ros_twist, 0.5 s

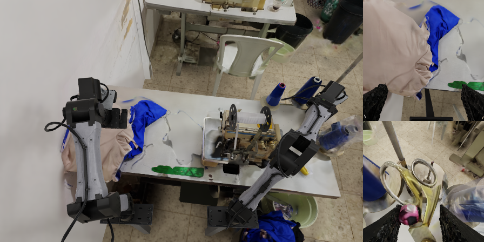R 431 -628 202, 40 -62 -67, -84 -54 -1, 48. L 271 263 309, 44 -1 -90, 0 -100 1, 94. Camera -138 17 988, 52 -1 -85, 2 -100 3

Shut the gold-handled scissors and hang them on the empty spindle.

right_twist: {linear: {x: 0.005, y: -0.008, z: -0.009}, angular: {x: 0.00, y: -0.01, z: -0.03}}
right_gripper: {position: 0.041}
left_twist: {linear: {x: 0.000, y: 0.000, z: 0.000}, angular: {x: 0.00, y: 0.00, z: 0.00}}
left_gripper: {position: 0.094}
